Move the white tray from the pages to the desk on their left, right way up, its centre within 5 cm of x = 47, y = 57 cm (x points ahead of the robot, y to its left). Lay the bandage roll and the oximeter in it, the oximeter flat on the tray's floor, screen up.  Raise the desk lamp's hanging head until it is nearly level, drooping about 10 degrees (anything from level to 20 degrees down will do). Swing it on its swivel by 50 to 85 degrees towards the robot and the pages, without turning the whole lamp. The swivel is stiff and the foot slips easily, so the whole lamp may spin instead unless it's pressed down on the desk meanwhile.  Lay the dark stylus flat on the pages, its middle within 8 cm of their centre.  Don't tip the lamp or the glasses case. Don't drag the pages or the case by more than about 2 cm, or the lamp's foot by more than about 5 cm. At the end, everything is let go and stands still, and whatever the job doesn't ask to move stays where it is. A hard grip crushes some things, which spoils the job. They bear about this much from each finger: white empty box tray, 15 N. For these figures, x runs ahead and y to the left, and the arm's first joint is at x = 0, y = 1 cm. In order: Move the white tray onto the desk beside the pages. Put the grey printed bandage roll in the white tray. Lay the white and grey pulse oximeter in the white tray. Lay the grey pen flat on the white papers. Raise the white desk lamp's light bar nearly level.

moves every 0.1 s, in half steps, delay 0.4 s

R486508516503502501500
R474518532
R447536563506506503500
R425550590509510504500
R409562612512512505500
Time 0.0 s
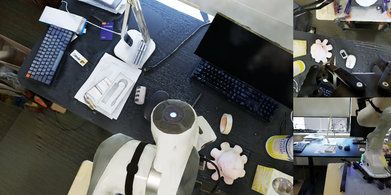C578 R523671239514595471407523528088e475586148

R402566625513514507500
R399566631512514510500
R399564635512516510500
R398562638512516510500
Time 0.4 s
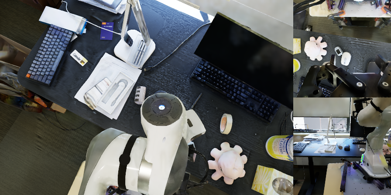C578 R517674245513595473407521530088e476585150

R397564641512516510500
R395564642512516510500
R394564640510516511500
R393566641510516511500
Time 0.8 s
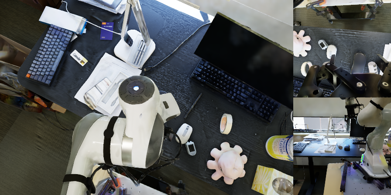C578 R501686264508598480408515537088e480582164

R393566641511516512500
R392568644511516512500
R394568644512516510500
R397570645512516510500
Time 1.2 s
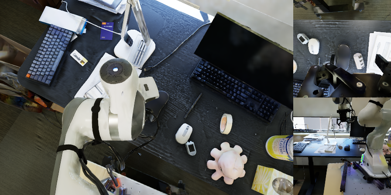C578 R488694279505599486410511543088e483581178

R399572644513514507500
R410580632511514508500
R420590620510512506500
R446592591506510503500
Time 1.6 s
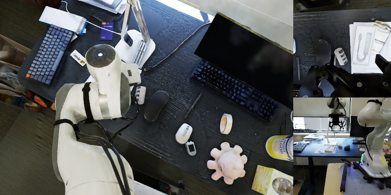C578 R470705300498600493414502550088e487586198

R467592567505506502500
R486562548
R498532535
R503506528
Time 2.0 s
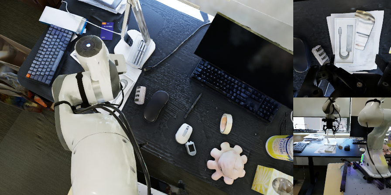C578 R457715314494600498416496555088e488592213

R505494522
R503492519
R503496514
R502500508
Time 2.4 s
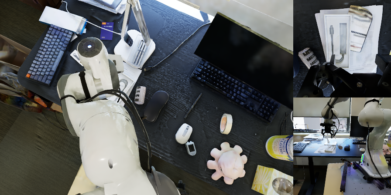C578 R453727320492600499418494556088e489599224

R502504504
R502504499
R502504499
hold
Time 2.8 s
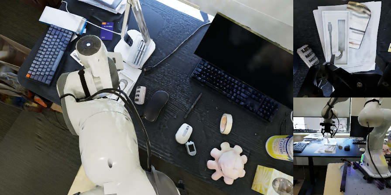C578 R453726322493600501418494557088e488600224

hold
hold
hold
R499524498500500500460
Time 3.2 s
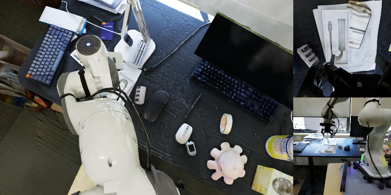C578 R453726323494600501418494557088e488600224

R498548496500500500460
R495576496502500499460
R493594495503500501460
R493598495503500501468
R495596494503500501478
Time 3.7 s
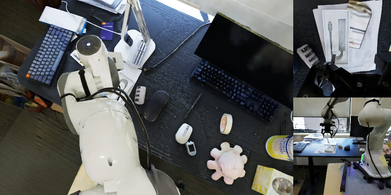C578 R453727323494600501418495557080e488601225

R495582496503500501487
R496568497
R497550499
R496534502
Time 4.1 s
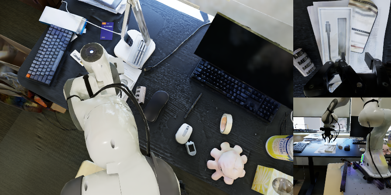C578 R452740322494600501418494557043e488606231

R497526504
R497522506
R498524505
R497526504
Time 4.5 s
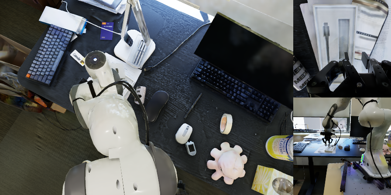C578 R452751321494600501418494556035e487611235

R498526501
R498526501
R500518500
R500510500
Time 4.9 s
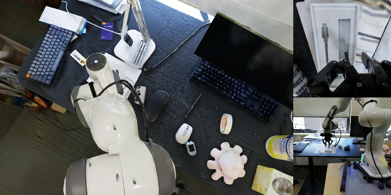C578 R452755321494600502418494556035e487613237

R500504500500502500482
R500504500500502500482
R500504500500502500485
R499504498500500500494
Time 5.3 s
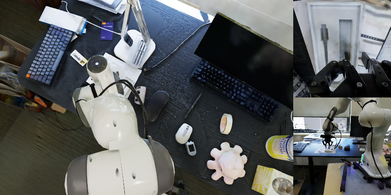C578 R452758321494600502418494556035e487615238

R498504496
R498504496
R498504496
R498504496
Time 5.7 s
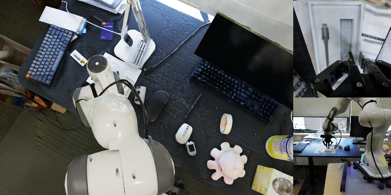C578 R452758321494600502418494557017e487615238

R498504496
R498504496
R498504496
R500502496495500494500
R501502493490500485500
R501500493482500473500
R501500493474500466500
R501498497472500463500
R502496504472500463500
R505496509480502474500
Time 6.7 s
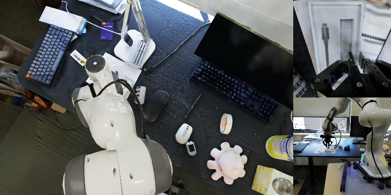C578 R452758321497600501418497556016e485615239

R507496510487502484500
R509486509494502492500
R509474509
R511456508
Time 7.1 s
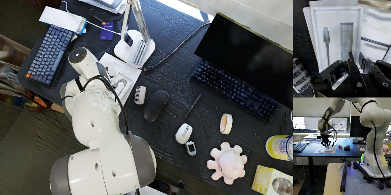C578 R451758319515598489419518555016e477619240

R510440506
R509422504
R509406500
R507416496
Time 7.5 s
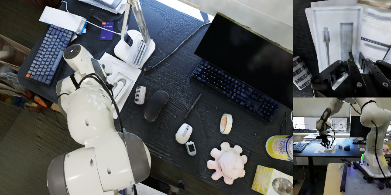C578 R451758320518597486420523555016e475621241

R504432491
R503452487
R502466483494498501500
R502470483494498501500
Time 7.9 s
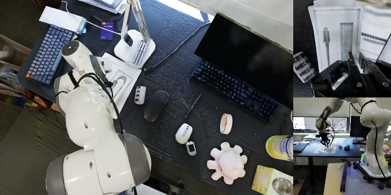C578 R451754321519597486420524555016e475620240

R502470483494500501500
R503470487495498503500
R502476490
R501486493
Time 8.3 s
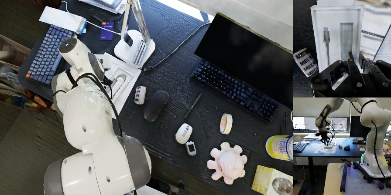C578 R452749322520597487421524556016e475617239

R501496493
R502504495
R501506497
R500504500
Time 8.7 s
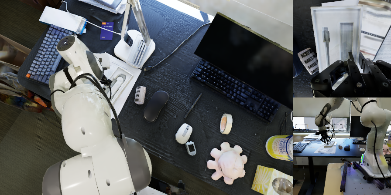C578 R452746321521597485420525555016e475616238

R497502504
R497502504
R497502504
R498502505
